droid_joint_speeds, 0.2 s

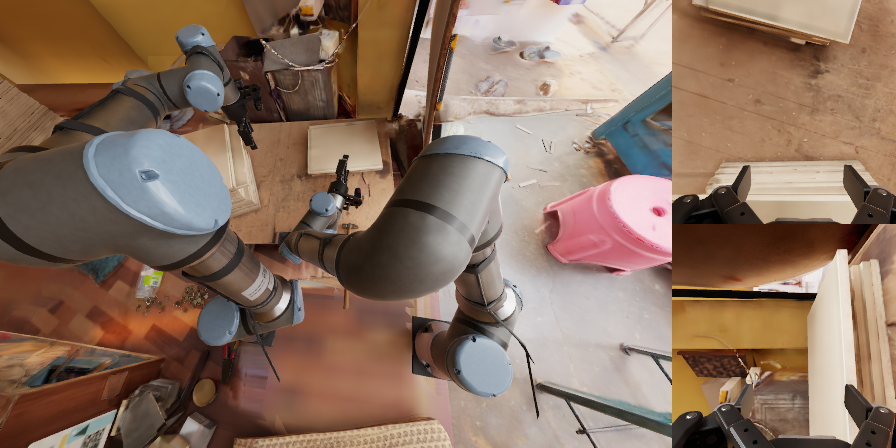R joints -26 -128 -103 -130 341 -90, 606 59 108, 99 -12 -1, -1 0 -100, 87. L joints -67 -105 -91 -74 90 86, 595 406 211, 0 0 -100, -90 -44 0, 88. Camera 72 -21 765, 37 12 -92, 14 -99 -7

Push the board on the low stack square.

[-0.07, -0.07, 0.13, -0.06, -0.07, 0.00, 0.00, 0.10, 0.04, -0.05, 0.01, 0.00, 0.10, 0.00]
